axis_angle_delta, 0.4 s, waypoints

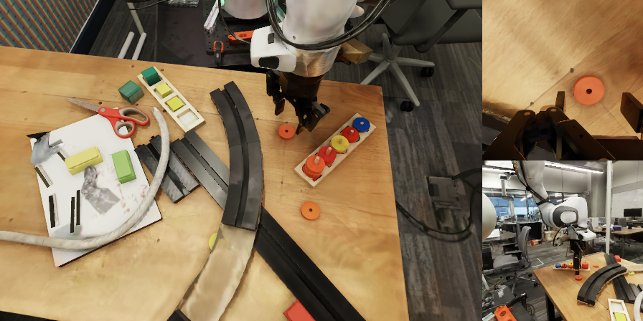R 466 61 48, 0 2 -100, 80 60 1, 56. Camera 805 -63 535, -45 3 -89, 5 100 0

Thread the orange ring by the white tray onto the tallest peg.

position: 0.3 -0.1 -3.4; rotation: -0.97 0.13 0.19 0.9; gripper: 5.6
